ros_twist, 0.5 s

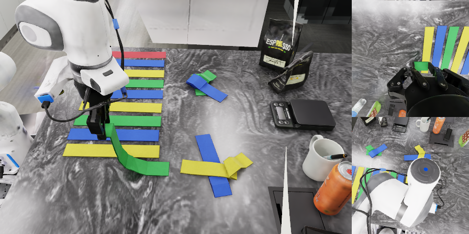R 367 -231 167, -3 0 -100, 15 99 0, 49. Camera 472 -766 711, 11 71 -70, 99 -14 1

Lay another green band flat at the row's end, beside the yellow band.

twist: {linear: {x: -0.099, y: 0.013, z: -0.111}, angular: {x: 0.00, y: 0.00, z: -0.01}}
gripper: {position: 0.010}
